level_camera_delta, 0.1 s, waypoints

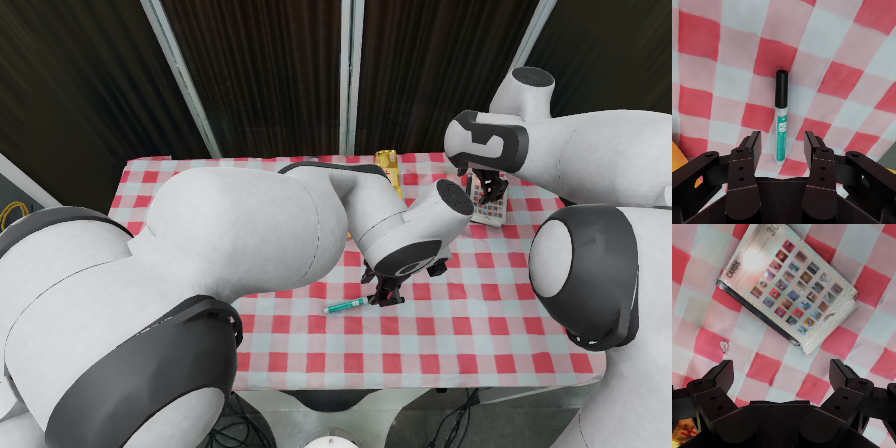R 332 773 533, 0 100 -1, 41 0 -91, 85. L 75 781 277, -31 95 -10, 30 0 -96, 40. Camera 867, 0 87 49, 100 0 0

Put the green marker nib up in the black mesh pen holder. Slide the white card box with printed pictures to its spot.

R537504523501504500501 L504502504500500502501
